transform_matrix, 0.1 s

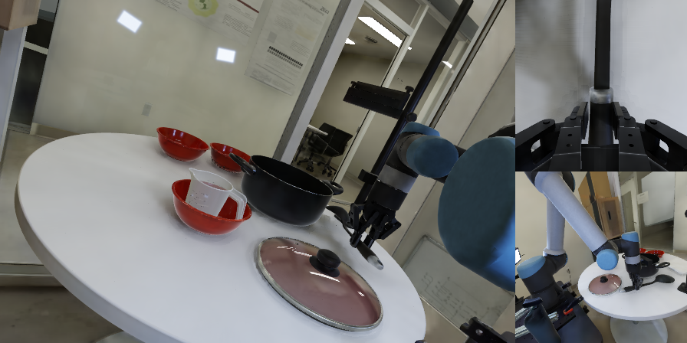R 406 -254 43, 0 0 -100, -49 -87 0, 24. Camera 61 456 280, 73 -65 -24, -54 -75 39
matrix: 0.871 -0.492 -0.004 0.406 -0.492 -0.871 0.004 -0.254 -0.006 -0.001 -1.000 0.043; gripper: 0.024

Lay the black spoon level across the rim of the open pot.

matrix: 0.871 -0.492 -0.002 0.366 -0.492 -0.871 0.002 -0.261 -0.002 -0.001 -1.000 0.063; gripper: 0.000
